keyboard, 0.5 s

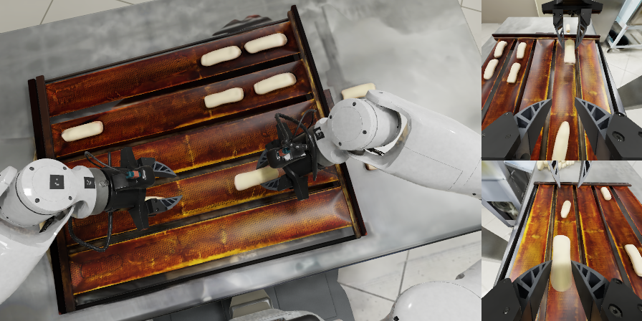R 51 785 166, -59 79 -15, -26 0 97, 31. L -131 758 137, 63 76 18, 28 1 -96, 49. Camera 940, 0 97 24, 100 0 0

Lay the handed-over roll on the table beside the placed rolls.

R> d130 f1 w3 k1 j4 x2 L> a131 f11 s48 k2 q10 j3
